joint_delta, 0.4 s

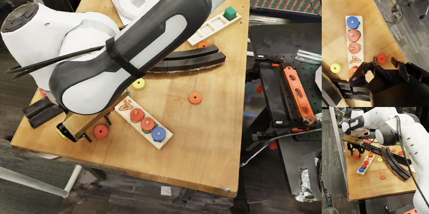R joints 11 52 0 -75 12 119 48, 691 171 22, -17 16 -97, 69 73 0, 57. Camera 525 410 634, 1 -45 -89, -100 -1 0

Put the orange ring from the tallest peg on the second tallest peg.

R482401496446496444489501
